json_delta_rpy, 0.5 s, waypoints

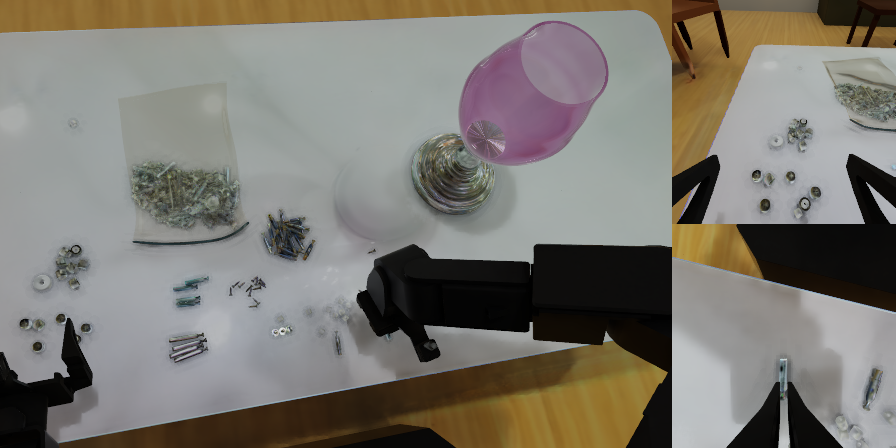R 380 -128 37, -33 -9 -94, -23 97 -1, 5. L 438 381 125, 93 1 -36, 2 -100 2, 99. Camera 306 137 920, 27 -22 -94, -18 -97 18

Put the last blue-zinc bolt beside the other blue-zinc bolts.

{"right": {"position": {"x": -2.0, "y": -0.5, "z": -26.5}, "rotation": {"roll": 0.1, "pitch": 0.0, "yaw": -0.5}, "grip": 0.27}, "left": {"rotation": {"roll": -0.1, "pitch": -0.1, "yaw": 0.0}}}
